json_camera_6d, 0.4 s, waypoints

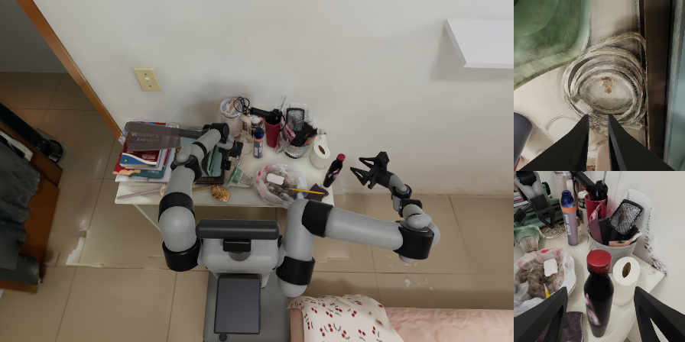R 382 -24 1100, -69 -45 57, 70 -64 34, 55. L -111 -79 1386, 7 32 95, -97 -19 13, 15. Camera 1235, 1 -47 -88
{"right": {"position": [0.382, -0.024, 1.100], "rotation": [-0.214, -0.629, -0.747, 0.695, -0.635, 0.336], "gripper": 0.055}, "left": {"position": [-0.111, -0.079, 1.386], "rotation": [-0.220, 0.929, -0.297, -0.973, -0.188, 0.132], "gripper": 0.015}}

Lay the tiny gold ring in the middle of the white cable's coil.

{"right": {"position": [0.382, -0.024, 1.100], "rotation": [-0.214, -0.629, -0.747, 0.695, -0.635, 0.336], "gripper": 0.055}, "left": {"position": [-0.111, -0.092, 1.365], "rotation": [-0.222, 0.931, -0.289, -0.974, -0.196, 0.118], "gripper": 0.040}}
